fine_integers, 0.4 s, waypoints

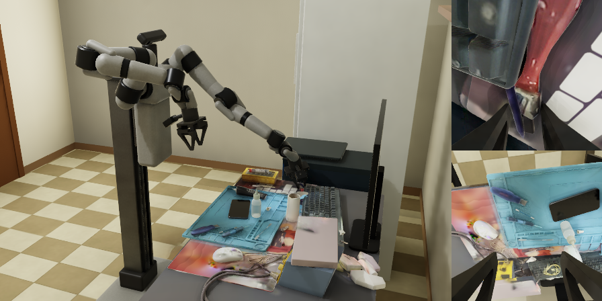R 292 -265 309, 17 -2 -98, 11 99 0, 59. L 600 163 18, 24 16 -96, -88 -38 -28, 29. Camera 900 -1663 843, -31 89 -34, 94 33 0
29185,-26460,30874,1704,29625,-200,5860,60033,16262,1811,-24069,15636,-1717,2949

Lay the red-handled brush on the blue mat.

29204,-26523,30896,1686,29643,-158,5977,60033,16262,1611,-24208,15689,-1866,2638
